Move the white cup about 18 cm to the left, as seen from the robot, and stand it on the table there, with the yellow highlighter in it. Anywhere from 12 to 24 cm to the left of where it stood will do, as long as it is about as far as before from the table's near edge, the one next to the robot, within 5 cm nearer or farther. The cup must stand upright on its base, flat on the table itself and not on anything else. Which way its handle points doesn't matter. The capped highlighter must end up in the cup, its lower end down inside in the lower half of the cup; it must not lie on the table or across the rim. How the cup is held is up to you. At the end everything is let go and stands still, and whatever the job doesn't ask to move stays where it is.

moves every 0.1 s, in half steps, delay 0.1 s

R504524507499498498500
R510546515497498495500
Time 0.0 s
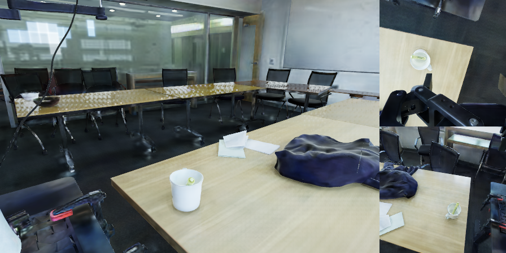C517 R469476383489599509421485559090e399413286

R516574523496496493490
R520592530493496490490
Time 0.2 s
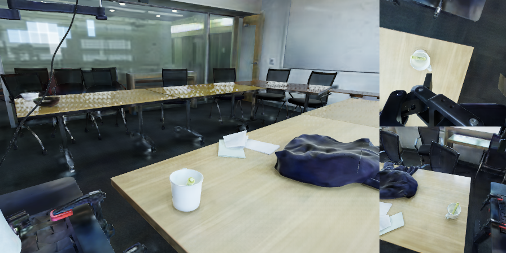C517 R469479385489599509421486559088e399413287

R522598529495496489492
R523600528494494487495
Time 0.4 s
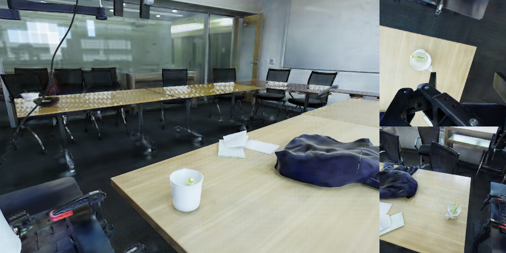C517 R470485386490599507420487559079e401412288

R524598525494494487495
R525594522494494487495
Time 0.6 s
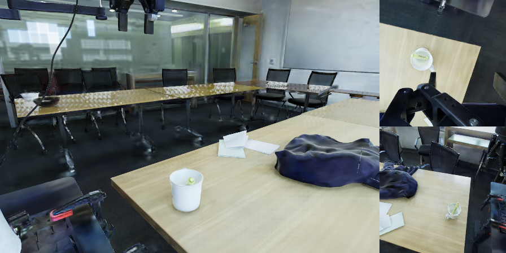C517 R472494389492600505419491558075e403410292

R525594522494496487493
R525596522494496487494
